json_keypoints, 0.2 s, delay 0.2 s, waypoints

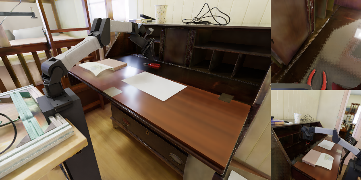R 613 -9 53, 44 -73 -52, -86 -51 -1, 74. Camera -76 -588 303, 59 65 -49, 73 -68 -2
{"arm": {"points": [560.4, 78.1, 116.1, 653.7, 14.8, 53.7, 573.2, -33.4, 52.8]}}

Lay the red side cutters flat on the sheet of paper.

{"arm": {"points": [563.0, 70.1, 80.4, 654.1, 4.3, 17.4, 572.8, -42.9, 19.2]}}
